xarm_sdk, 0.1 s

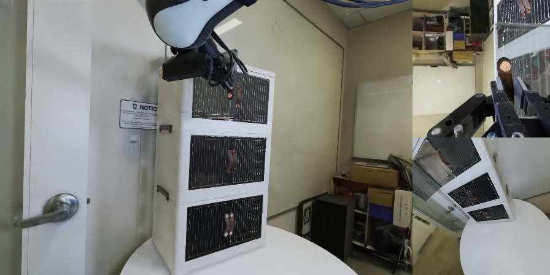R 590 185 674, 25 -87 -43, 96 27 1, 19. Camera 136 565 532, 82 -57 -3, -57 -82 5
arm.set_servo_cartesian([589.8, 185.3, 673.7, 178.2, 64.6, 103.8])
arm.set_gripper_position(185)

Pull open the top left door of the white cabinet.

arm.set_servo_cartesian([588.0, 185.4, 674.6, 178.5, 64.8, 104.1])
arm.set_gripper_position(574)
